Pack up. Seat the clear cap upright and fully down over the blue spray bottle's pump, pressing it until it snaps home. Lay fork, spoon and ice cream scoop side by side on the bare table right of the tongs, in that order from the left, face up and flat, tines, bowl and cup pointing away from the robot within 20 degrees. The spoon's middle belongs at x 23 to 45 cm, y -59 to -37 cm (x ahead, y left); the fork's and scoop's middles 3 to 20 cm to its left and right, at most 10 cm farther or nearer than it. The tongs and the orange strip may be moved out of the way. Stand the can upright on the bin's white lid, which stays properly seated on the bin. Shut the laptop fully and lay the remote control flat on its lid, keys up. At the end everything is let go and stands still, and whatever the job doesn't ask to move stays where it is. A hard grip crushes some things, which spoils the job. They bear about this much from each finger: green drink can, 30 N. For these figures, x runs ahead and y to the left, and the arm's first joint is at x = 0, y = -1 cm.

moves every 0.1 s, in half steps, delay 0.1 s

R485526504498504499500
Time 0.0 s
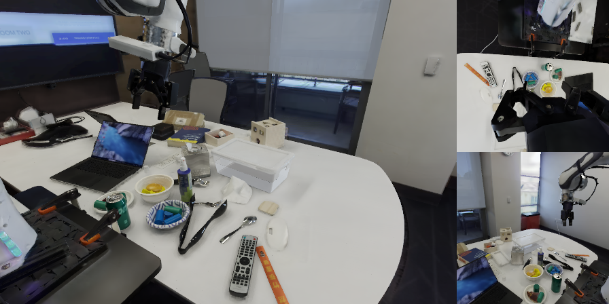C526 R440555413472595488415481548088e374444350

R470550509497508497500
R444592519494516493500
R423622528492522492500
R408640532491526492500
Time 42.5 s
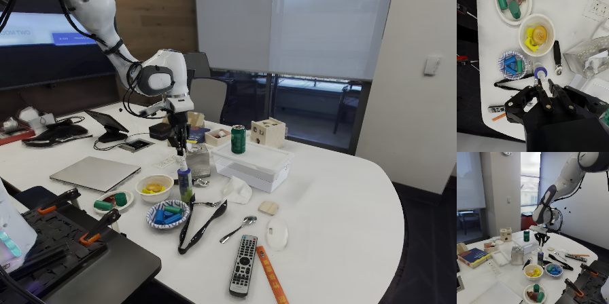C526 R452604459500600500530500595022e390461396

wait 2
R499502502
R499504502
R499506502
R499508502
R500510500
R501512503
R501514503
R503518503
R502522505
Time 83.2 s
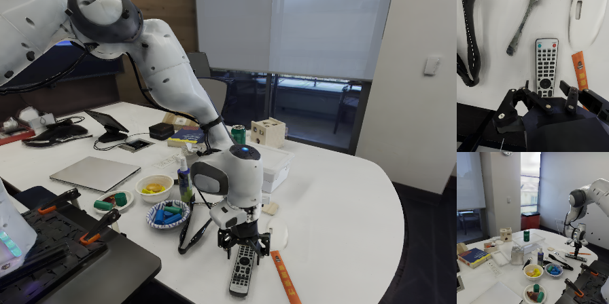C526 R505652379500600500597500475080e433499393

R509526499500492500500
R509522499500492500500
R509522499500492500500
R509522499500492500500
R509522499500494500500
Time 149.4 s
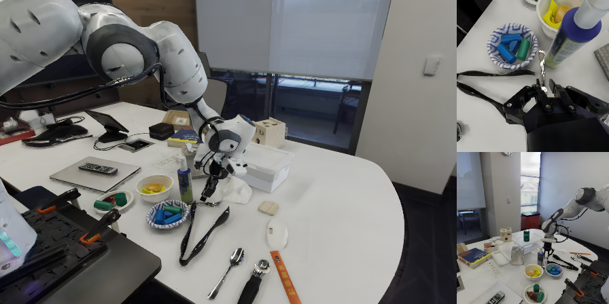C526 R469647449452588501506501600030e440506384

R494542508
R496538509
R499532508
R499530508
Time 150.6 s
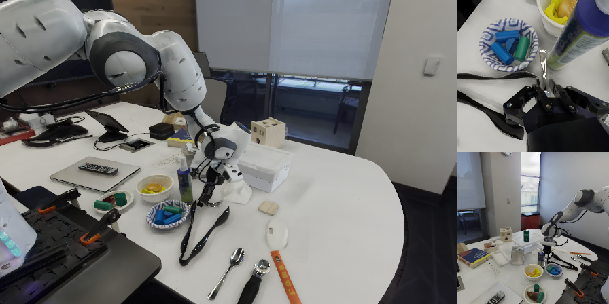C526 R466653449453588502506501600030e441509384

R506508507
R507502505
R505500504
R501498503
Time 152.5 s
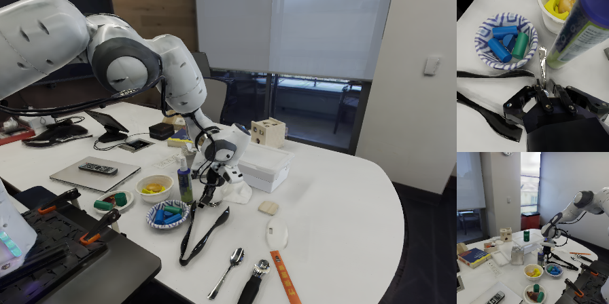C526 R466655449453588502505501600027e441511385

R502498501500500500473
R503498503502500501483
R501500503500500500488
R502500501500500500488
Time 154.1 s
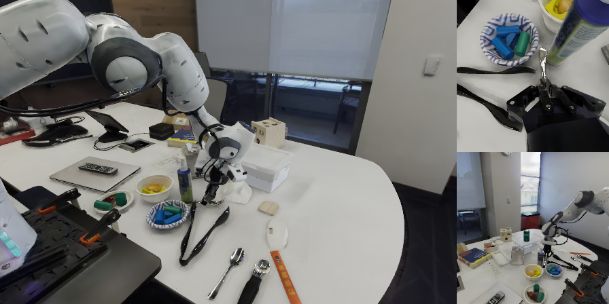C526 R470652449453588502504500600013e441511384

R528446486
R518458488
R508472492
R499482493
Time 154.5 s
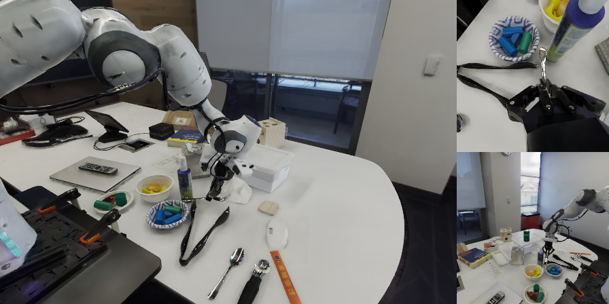C526 R474646447453588502504500600013e441508382

R495488496
R495488496
R495488496
R496488494
R496488494
R493490495
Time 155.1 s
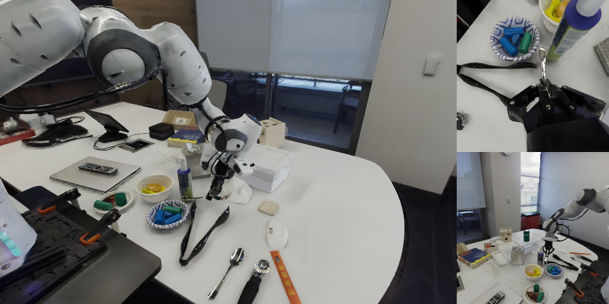C526 R474645447453588502504500600013e441508382

R495494496
R495498496
hold
hold
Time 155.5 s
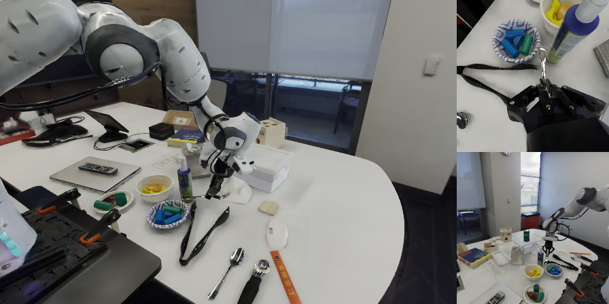C526 R474644447453588501503501600013e441506382

R502504501
R504502502
R505502504
R503502503
R503502503
R503502503
R503502503
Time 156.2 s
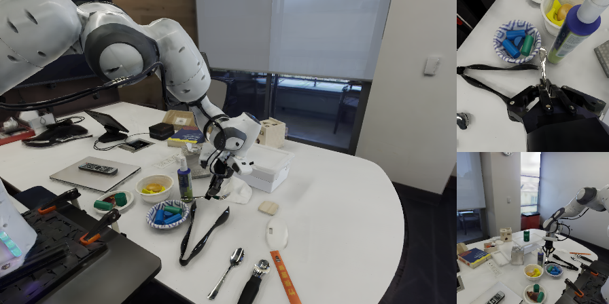C526 R474644446453588501504501600013e441506382

R503502503
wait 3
R520478489
R538452477500498500490
R543438440502480496490
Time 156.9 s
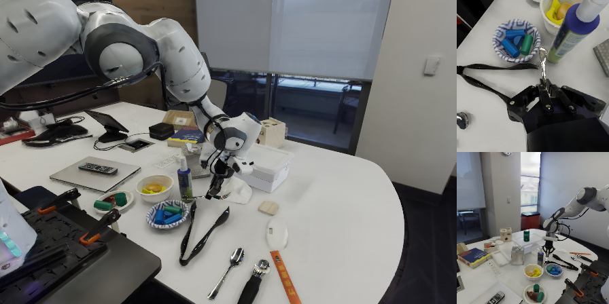C526 R475644446453589502504500600013e441505381

R541430404502462494490
R526444369501444494490
R509460347497432492490
R496476337496426494490
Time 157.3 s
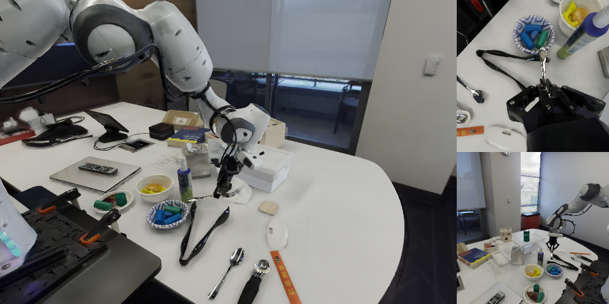C526 R483636435457590497486497599013e440499377

R490484337496422494490
R491490339495422496490e478436469
R494494343494420498490e479442473
R496506348494420499490
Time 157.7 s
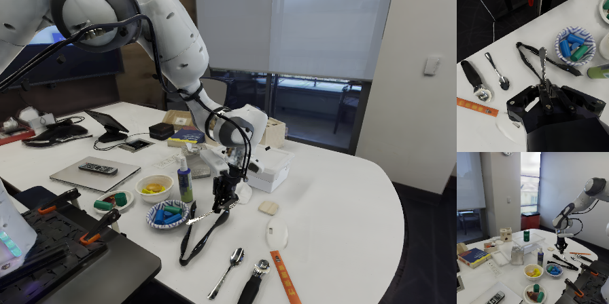C526 R483635411463591480451499587012e439492371

R498516353493420501490
R498534373494428504490
R499548391493436506490
R500560428496454505490
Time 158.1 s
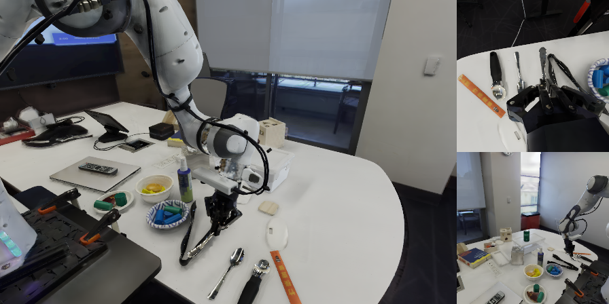C526 R483638389472589465422501563012e438488369

R502570460497468503490
R504574485499482502490
R507576499500488500490
R514560504499492497490
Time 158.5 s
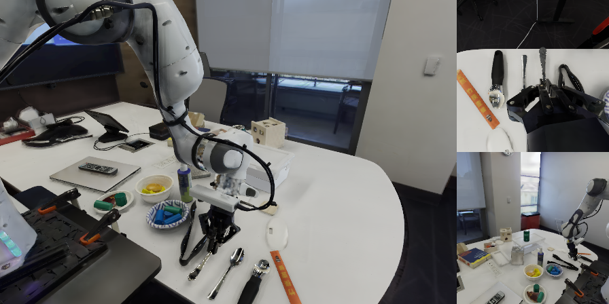C526 R481647381475588460414499551012e440492368

R518546508499492497490
R520534509497494497490
R520528509497494497490
R519522506497494497490
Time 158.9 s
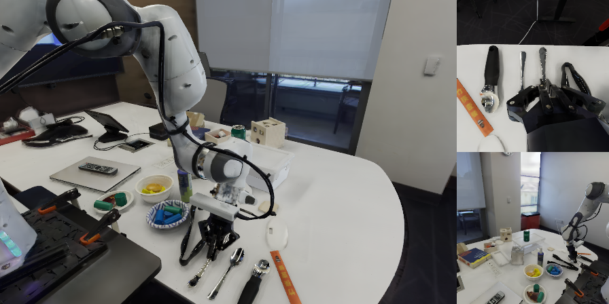C526 R481652381474588460414498551012e442496368

R517520505497494497490
R515516504497494497490
R515516504497494497490
R514514504497494497490
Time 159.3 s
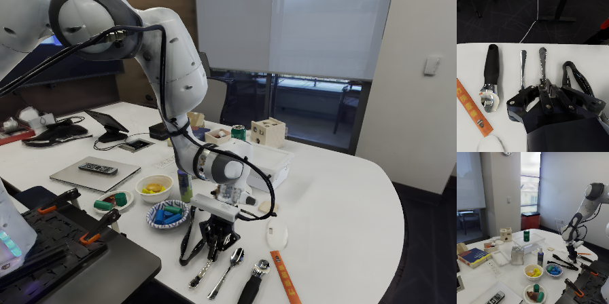C526 R482652381475588460414498551012e442497369

R514514504497494497490
R511514505
R507510503
R504506502
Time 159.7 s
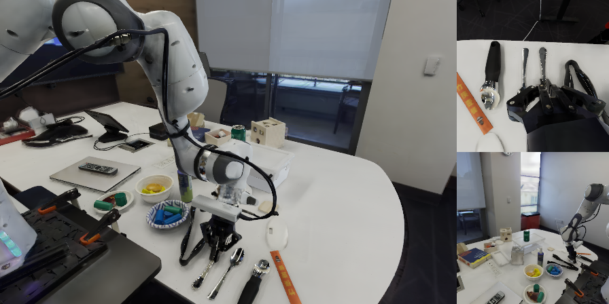C526 R483654382477588459412499548012e442498369

hold
hold
hold
hold
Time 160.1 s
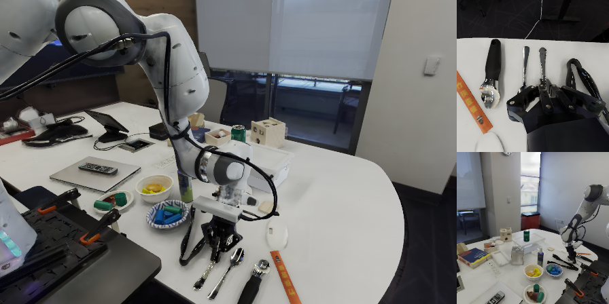C526 R484654382477588459412500548012e443499370

hold
hold
hold
hold
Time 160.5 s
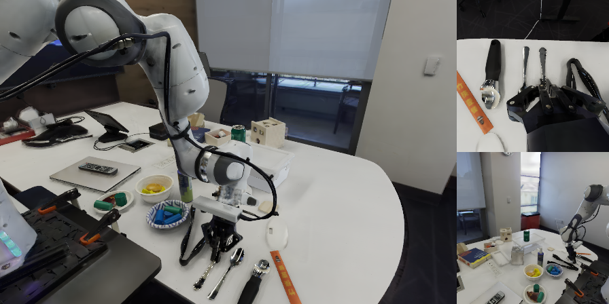C526 R484654382477588458413500549012e443499370

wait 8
R498498499500500500522
R498498499500500500522
R498498499500500500521
R500498500500500500512
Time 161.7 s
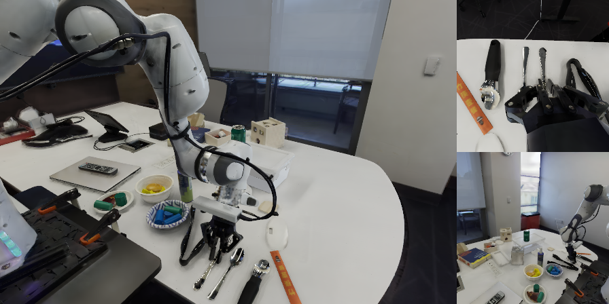C526 R483655382477588458413500549030e443499369

hold
hold
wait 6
R497470501
R499440502
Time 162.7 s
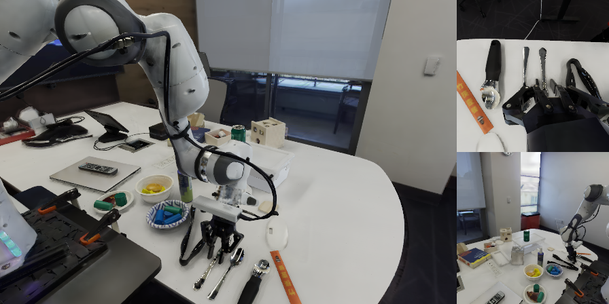C526 R483654382477588458413500548034e442497369

R512396514
R524362525
R548352547
R562356564507502505500
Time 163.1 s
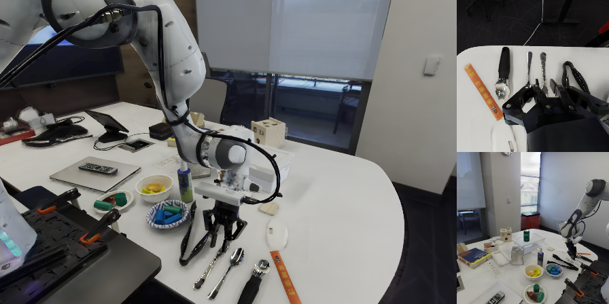C526 R488638384479587456413504549034e439490369

R568378569508500506500
R572400570508500506500
R560436558508498508500
R545460548508498508500
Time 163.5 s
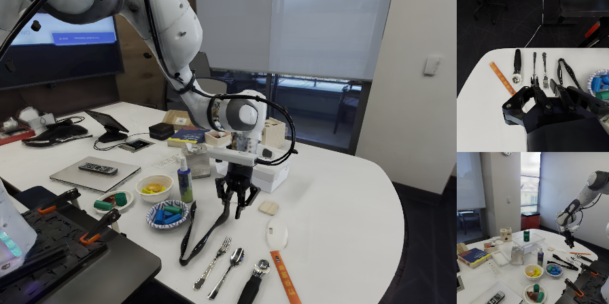C526 R497620392480588456413505549034e435483370

R527488533507498509500
R514504523507498509500
R507516518507498509500e510522513
R506520518508498508500
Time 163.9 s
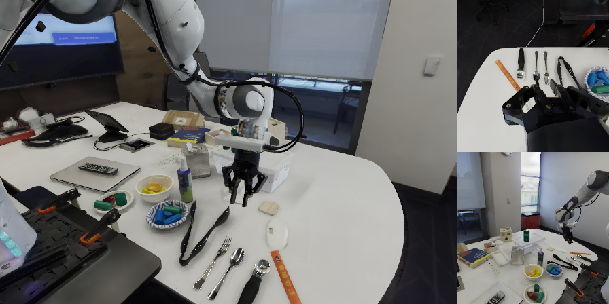C526 R501614395480588456413505549034e435483371

R506520516508498508500
R507520514508498508500
R509518510507498505500
R508512506
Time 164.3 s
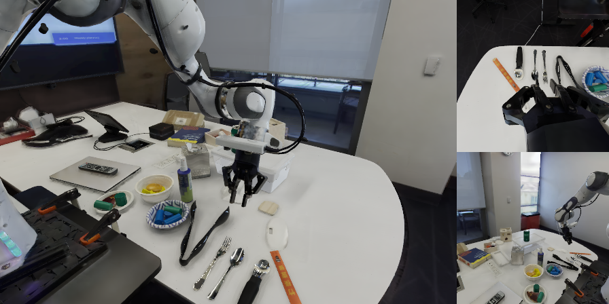C526 R501615396478588458413501549034e435484372

R505508504
R503502503
hold
hold
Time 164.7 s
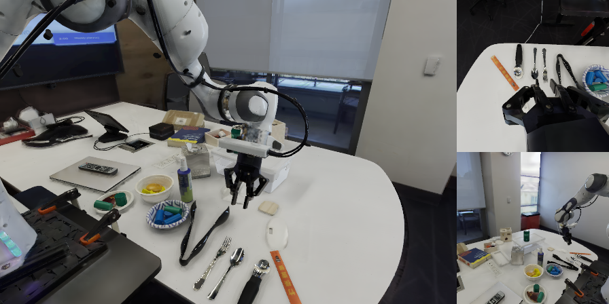C526 R502617397477588459412500548034e436486372

hold
hold
R499498497
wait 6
R496496498
R496496498
R496496498
R496498498
hold
hold
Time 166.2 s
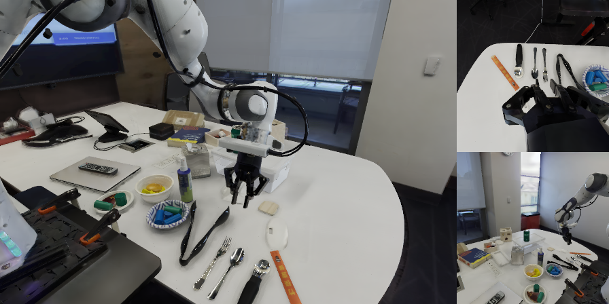C526 R502617397477588459412500548034e436486372

hold
hold
hold
hold
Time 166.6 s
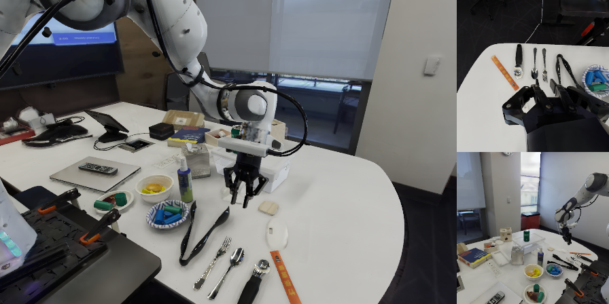C526 R501617397477588459412500548034e436485372

hold
hold
hold
hold
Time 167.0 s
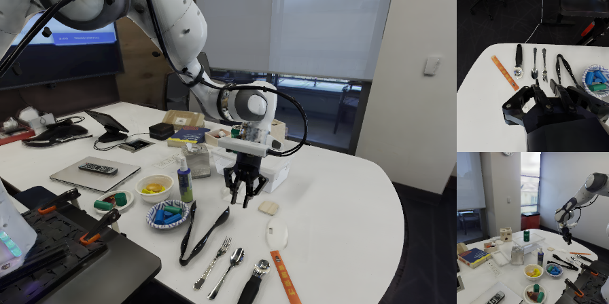C526 R501617397477588459412500548034e436485372

hold
hold
hold
hold
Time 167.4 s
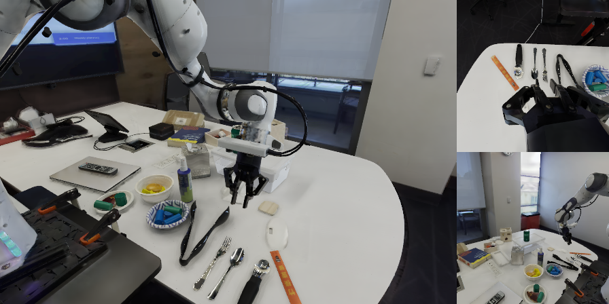C526 R501617397477588459412500548034e436485372

hold
hold
hold
hold
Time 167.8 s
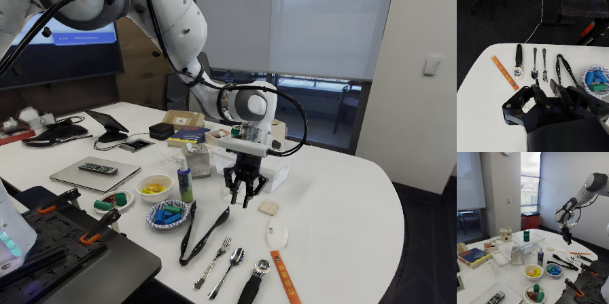C526 R501617397477588459412500548034e436485372

done
